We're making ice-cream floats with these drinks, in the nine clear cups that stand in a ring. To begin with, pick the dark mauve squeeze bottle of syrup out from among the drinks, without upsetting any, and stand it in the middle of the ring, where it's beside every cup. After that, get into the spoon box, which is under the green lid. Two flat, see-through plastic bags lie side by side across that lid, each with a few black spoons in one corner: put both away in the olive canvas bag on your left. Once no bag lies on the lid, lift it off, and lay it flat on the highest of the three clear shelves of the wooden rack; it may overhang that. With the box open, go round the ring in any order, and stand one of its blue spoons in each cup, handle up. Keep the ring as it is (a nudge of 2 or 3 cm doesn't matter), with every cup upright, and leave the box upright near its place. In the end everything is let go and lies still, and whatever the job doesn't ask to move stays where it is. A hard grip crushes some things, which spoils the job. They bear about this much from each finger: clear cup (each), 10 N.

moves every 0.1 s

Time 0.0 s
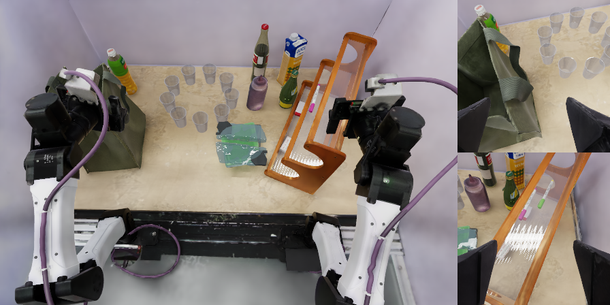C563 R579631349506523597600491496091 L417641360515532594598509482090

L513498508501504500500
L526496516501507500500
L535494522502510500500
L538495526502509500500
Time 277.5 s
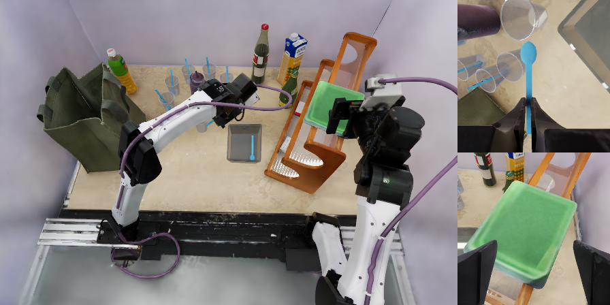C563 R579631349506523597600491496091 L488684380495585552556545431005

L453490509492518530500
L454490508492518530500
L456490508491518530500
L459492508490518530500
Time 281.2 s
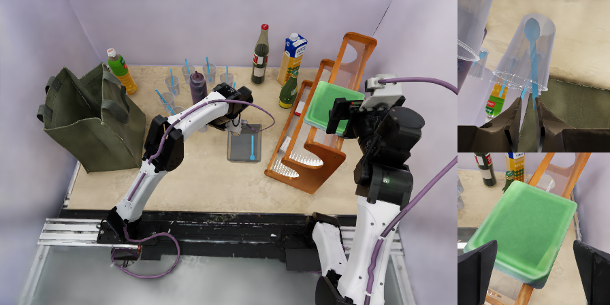C563 R579631349506523597600491496091 L471701390455582535480529406015

hold
hold
hold
hold
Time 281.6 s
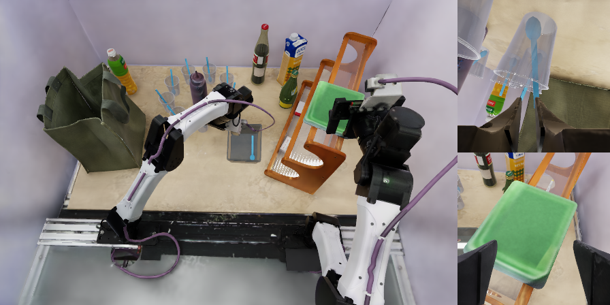C563 R579631349506523597600491496091 L471701391455582535479529407015

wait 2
L503485497502499497500
L506469495504498494500
L508463493506494490500
L507463491508491486500
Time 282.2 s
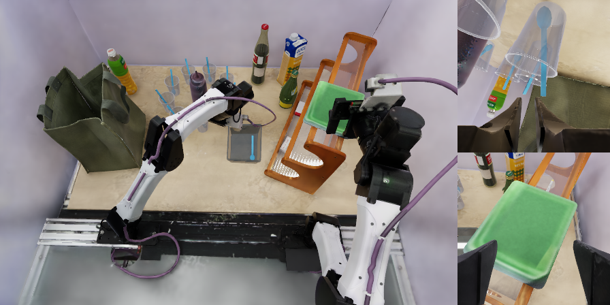C563 R579631349506523597600491496091 L472695392457582538482534408015

L507474487507486483500
L509483484506484480500
L513486483507481477500
L517486483507480475500
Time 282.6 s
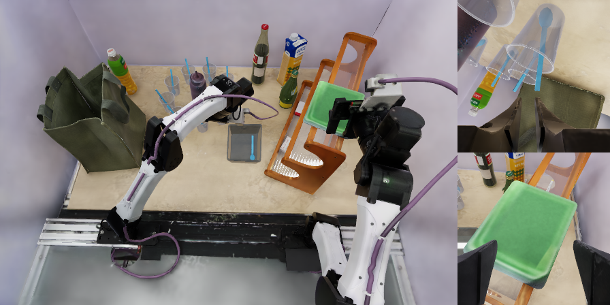C563 R579631349506523597600491496091 L473694389461585536499539408015

L520488482507479474500
L523490481507478473500
L527492481506477473500
L531494480506477472500
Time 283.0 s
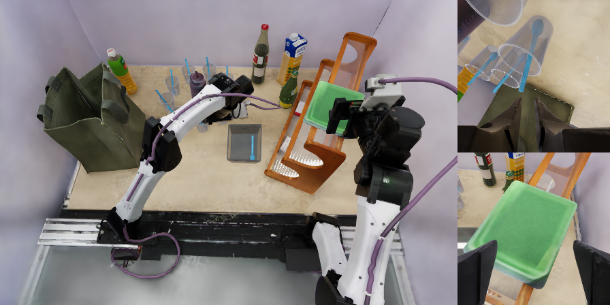C563 R579631349506523597600491496091 L476694385469589533523541412015

L535497480506477472500
L538498481506477472500
L539498481505477473500
L540498482504477473500
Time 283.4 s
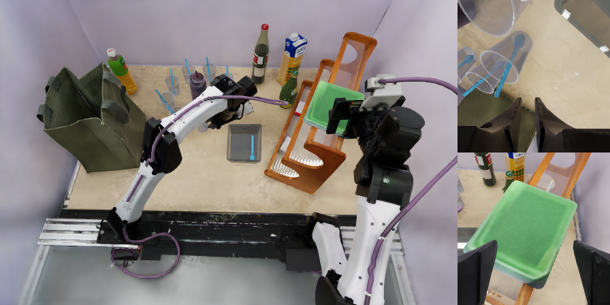C563 R579631349506523597600491496091 L484697381479593531547538420015

L541499483503477473500
L542498483503476473500
L544498484502476473500
L545497485502476473500
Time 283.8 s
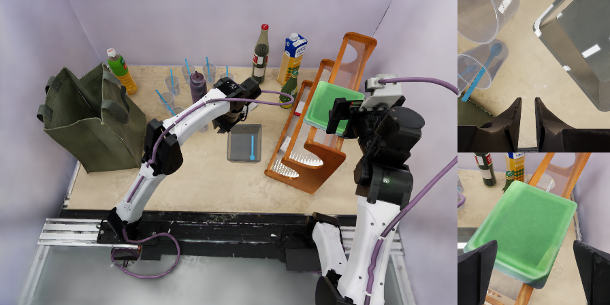C563 R579631349506523597600491496091 L492699377489595530569529434015

L546496487501477473500
L547496489501477473500
L547497490500477474500
L548498492500476474500
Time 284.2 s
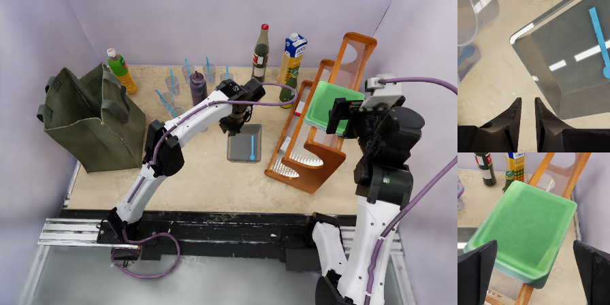C563 R579631349506523597600491496091 L501701375499596529585516450015

L549501493499476474500
L550504495498476475500
L548509497497477476500
L544514498496479479500
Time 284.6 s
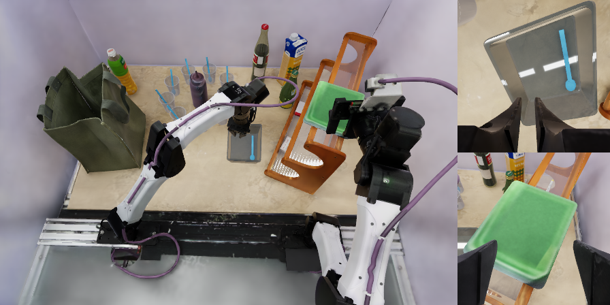C563 R579631349506523597600491496091 L510702373509595530595501470015

L540515499496482482500
L534516499496485485500
L530514498496488487500
L528509499497490488500
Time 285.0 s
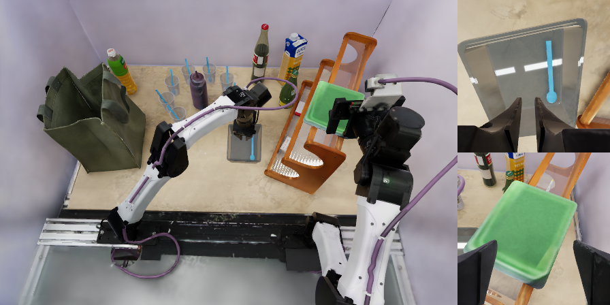C563 R579631349506523597600491496091 L516707374512595528599493485015

L526507499498492488500
L525506499498493489500
L524505499498494489500
L522508498498495491500
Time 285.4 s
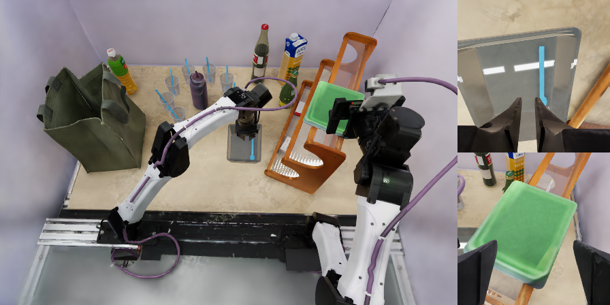C563 R579631349506523597600491496091 L518708374514595528599488492015

L521508497498496492500
L519506497498497493500
L517503497498499493500
L517500497499500493500
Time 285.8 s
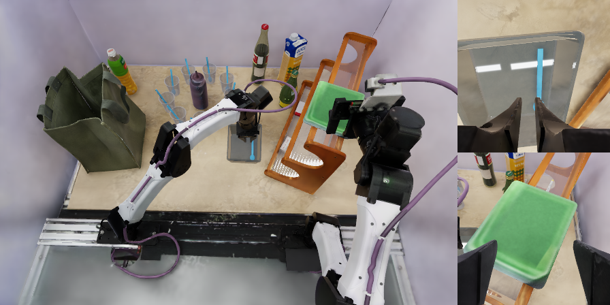C563 R579631349506523597600491496091 L519711374514595527599487495015

L516498497500500493500
L516497498500500493500
L514497498500500494500
L509498497500500496500
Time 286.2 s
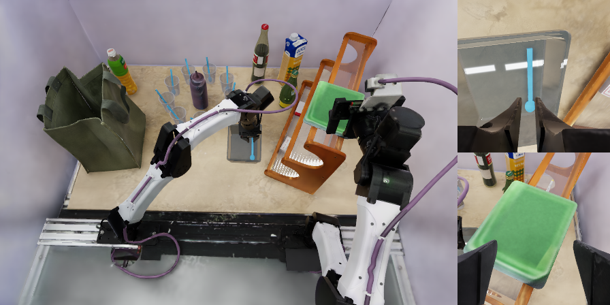C563 R579631349506523597600491496091 L523711374518594527598482496015

L504499498
hold
L497500499
L497498500
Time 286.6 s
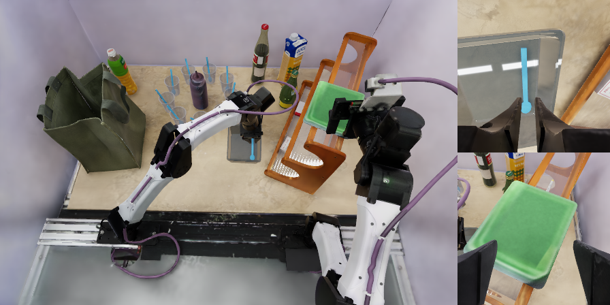C563 R579631349506523597600491496091 L524712373520594527598481496015

L497497500
L498495501
L498495500
L498496501
L498496501
L498496501
L499504502500500501500
L501511503499500501500
L501514503
L501518503498500502500
L502522502498501503500
L502524502498501503500
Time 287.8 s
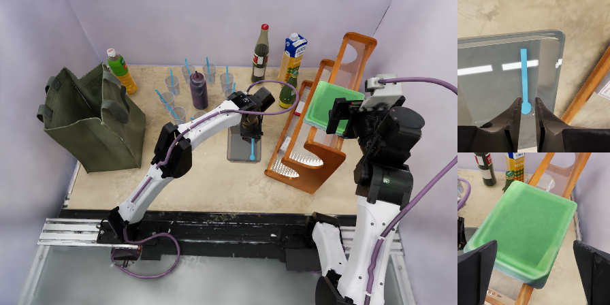C563 R579631349506523597600491496091 L524712374520594527598481496015

L501527501497501504500
L499526501497500504500
L499525501497500504500
L498525499497500504500
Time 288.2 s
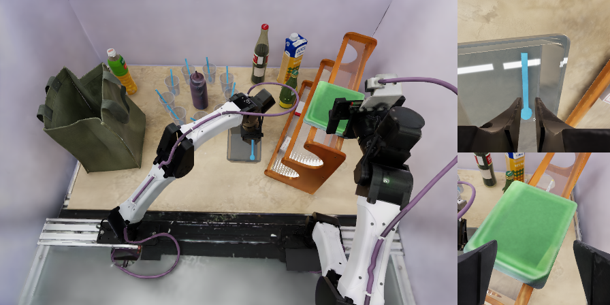C563 R579631349506523597600491496091 L524715374518595526598482496015

L498524500497500504500
L498522500497500504500
L498522500497500503500
L498520500497500503500
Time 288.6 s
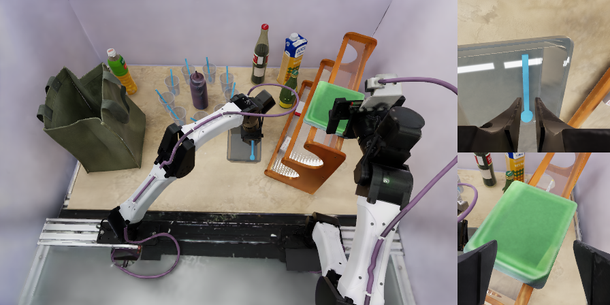C563 R579631349506523597600491496091 L524716374518595525598483496015

L498518500498500503500
L498518499498501503500
L498518499498501503500
L498517500498500503500
L499513500
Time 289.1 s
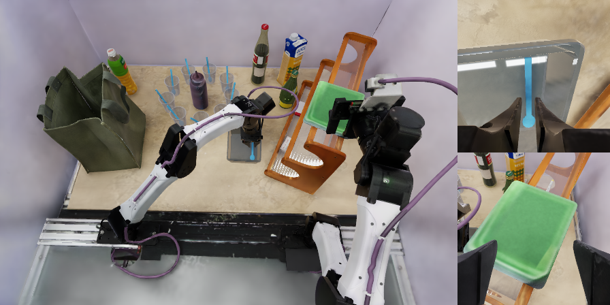C563 R579631349506523597600491496091 L524720373516596524599485496015

L500505500
hold
hold
hold
L499500500500500500494
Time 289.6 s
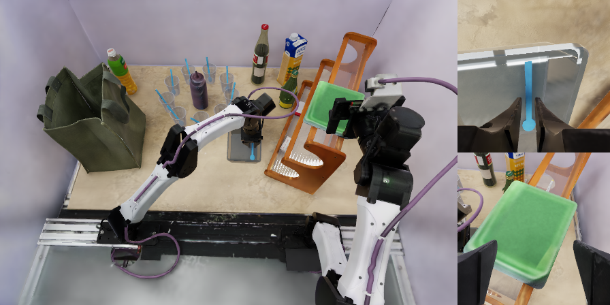C563 R579631349506523597600491496091 L524721373515596523599485496015

L499499500500500500495
L499500500500500500492
L499500500500500500494
L499500500500500500495
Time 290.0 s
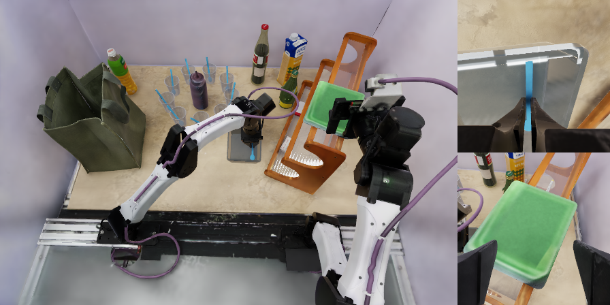C563 R579631349506523597600491496091 L524721373515596523599485496005

L500500500500500500495
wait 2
L499489500501500499504
L499477500502500497500
L499463499504500495500
L499448499506500493500
L501441500507501492500
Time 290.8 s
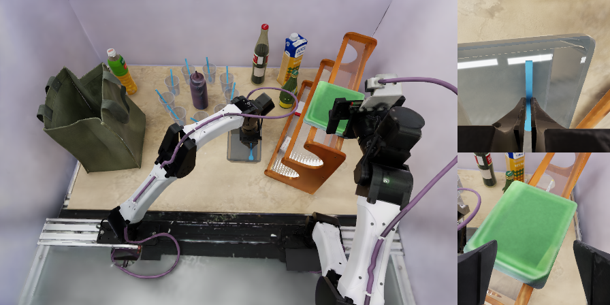C563 R579631349506523597600491496091 L523718372515596523599485496005

L504438503509500490500
L504452503507500492500
L502469501504500495500
L502480502503500497500
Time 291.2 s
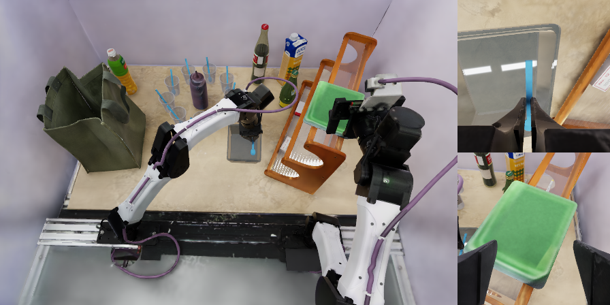C563 R579631349506523597600491496091 L523707373521594528598480496005

L502485501502500497500
L502485501502500497500
L502485502502500497500
L502485501502500497500
L502486501502500497500
L502486501502501498500
L502488501
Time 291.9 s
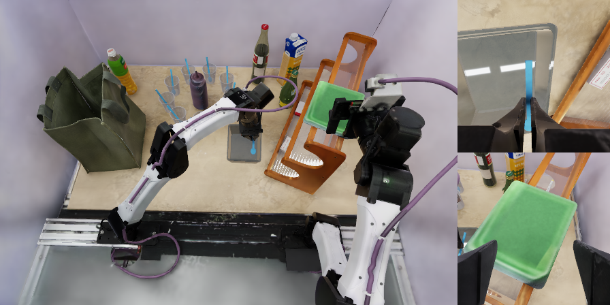C563 R579631349506523597600491496091 L523705373522593529598478495005

L502493501
L501498500
hold
hold
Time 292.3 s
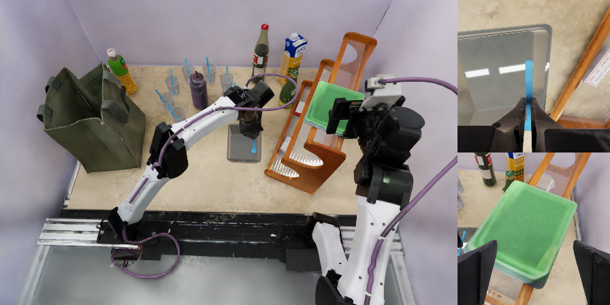C563 R579631349506523597600491496091 L524703373523593530597478495005

hold
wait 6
L494489506508497501500
L488476511515494503500
L482468519522491505500
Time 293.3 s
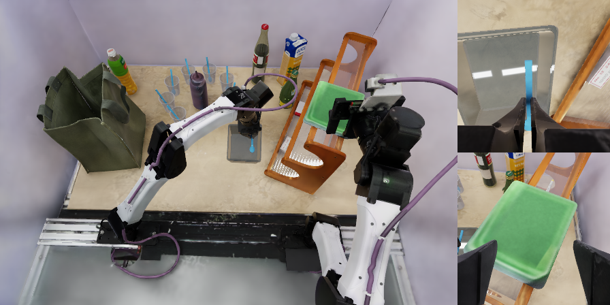C563 R579631349506523597600491496091 L521702374520592534598481495005

L480461526527490505500
L479466532530489506500
L476476535529488508500
L473483539529488509500
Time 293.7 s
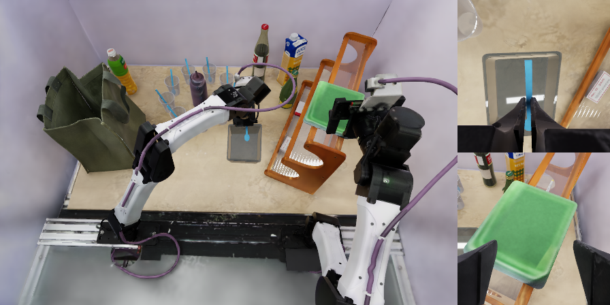C563 R579631349506523597600491496091 L515690381513581557599485499005

L472485541529488510500
L470483541529487510500
L469477542530487509500
L468472541531486508500
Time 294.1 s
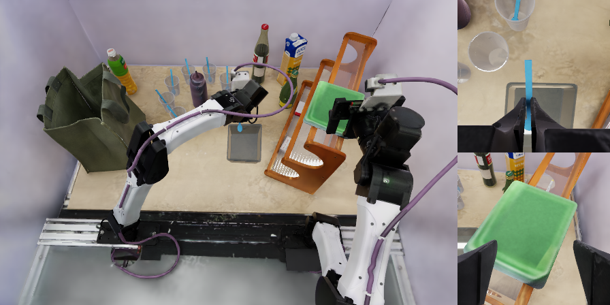C563 R579631349506523597600491496091 L509688389501567575600494504005

L465471540531485508500
L464470539531483508500
L463471537530481507500
L465474532529480507500
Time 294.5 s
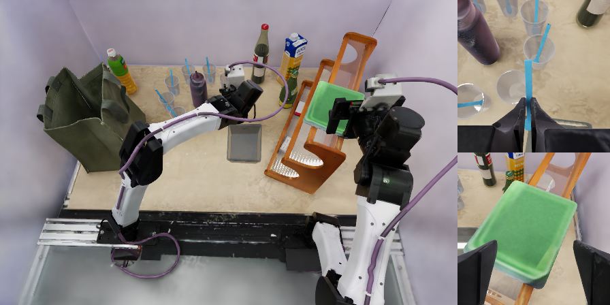C563 R579631349506523597600491496091 L501682399488546588599499514005

L467478527528479507500
L471486521526478507500
L474493517525477507500
L480512511520479506500
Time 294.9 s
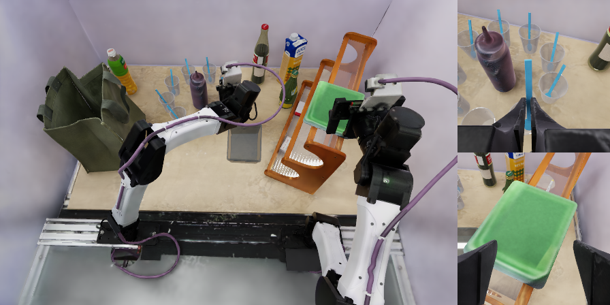C563 R579631349506523597600491496091 L495675405472522593596499529005

L485533506514481506500
L492553500507487505500
L494558497503491505500
L496553495501494503500
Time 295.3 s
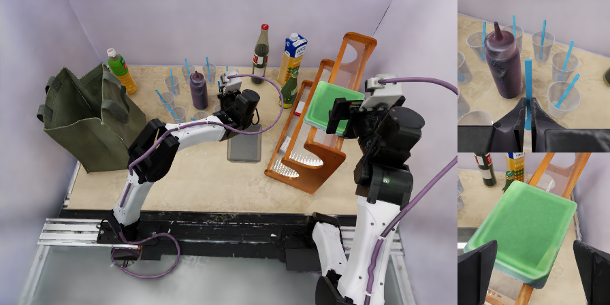C563 R579631349506523597600491496091 L493683407461513591592499539005

L498538495502496502500
L500534494501497501500
L500535493500497502500
L499538493499498502500
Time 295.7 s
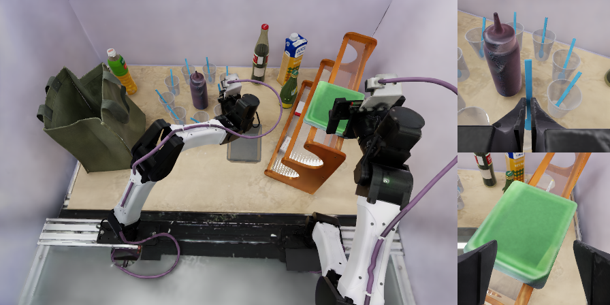C563 R579631349506523597600491496091 L493686407460511591591497541005

L499541493498498503500
L498541493498498503500
L498538494498498503500
L498537493499498502500
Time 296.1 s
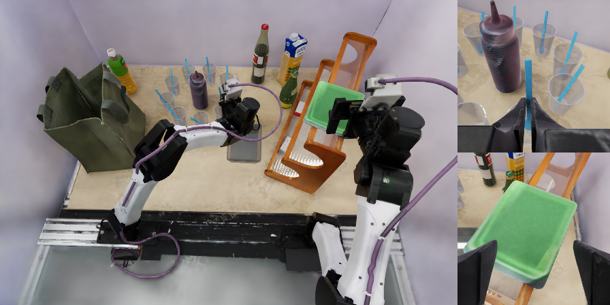C563 R579631349506523597600491496091 L493690407460512591591498541005

L498537493499498502500
L498535493499498502500
L498532493498498503514
L497530493498498503510
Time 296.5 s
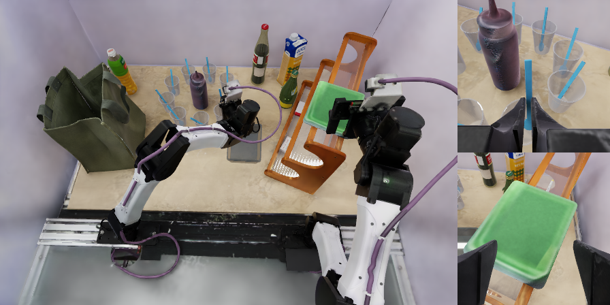C563 R579631349506523597600491496091 L494692407460511591591497541011

L497528493498498503508
L497528493498498503500
L497528493498498503500
L497526494498498503500
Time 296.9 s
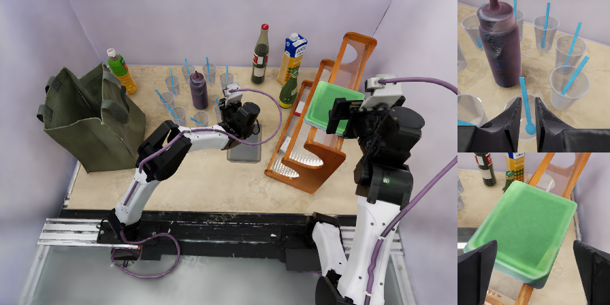C563 R579631349506523597600491496091 L493696406459512590591499542015

L497518496
L498505499
L499496501
L500493501
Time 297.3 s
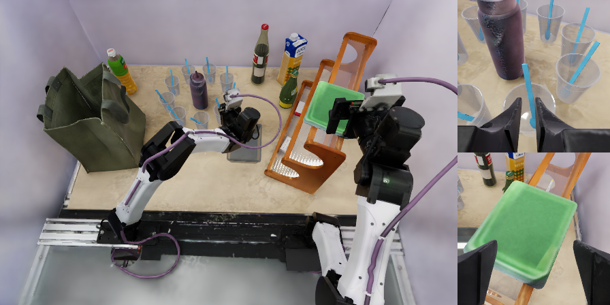C563 R579631349506523597600491496091 L493700405458512590591501543015

L500494501
L500495501
L500495501
L500495501
L500495501
L500495501
L500496501
L500496501
L500496501
L500496501
L501496500
L501496500
L504479493501501499500
L508463485
L509449474501504499529
